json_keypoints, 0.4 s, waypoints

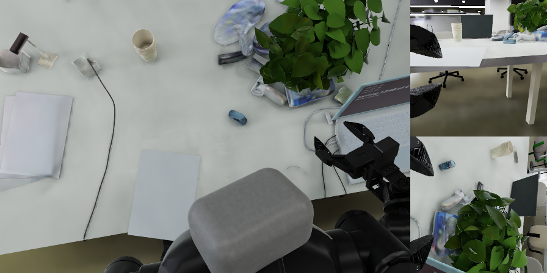R 272 -328 237, 79 24 -57, 28 -96 -1, 92. L -8 205 3, 91 -28 -32, -30 10 -95, 41. Camera 156 48 1130, 17 -3 -98, -18 -98 0
{"right": {"points": [177.6, -356.4, 304.8, 256.4, -274.2, 237.0, 288.1, -382.0, 236.2]}, "left": {"points": [-117.3, 238.4, 41.3, -17.5, 208.3, -25.7, 0.9, 202.3, 32.6]}}

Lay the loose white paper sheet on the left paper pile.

{"left": {"points": [-114.6, 237.3, 37.6, -14.1, 207.0, -27.8, 3.6, 201.8, 29.3]}}
